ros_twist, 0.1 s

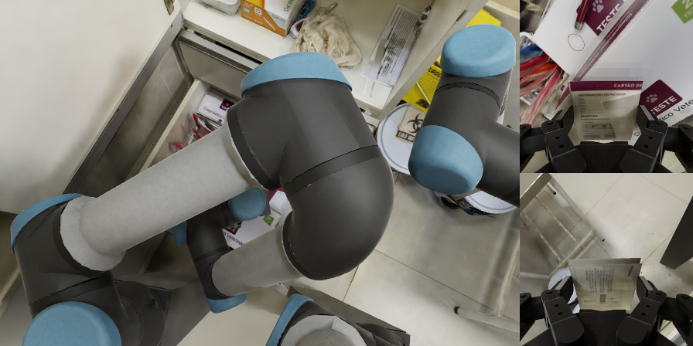R 354 -336 127, -26 -44 -86, -47 84 -29, 71. L 294 116 -238, 11 26 -96, -92 -33 -19, 71. Camera 151 2 758, 23 4 -97, 17 -99 0

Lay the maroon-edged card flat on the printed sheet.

right_twist: {linear: {x: 0.000, y: 0.000, z: 0.000}, angular: {x: 0.00, y: 0.00, z: 0.00}}
right_gripper: {position: 0.060}
left_twist: {linear: {x: 0.000, y: -0.003, z: 0.005}, angular: {x: 0.00, y: 0.00, z: 0.00}}
left_gripper: {position: 0.060}
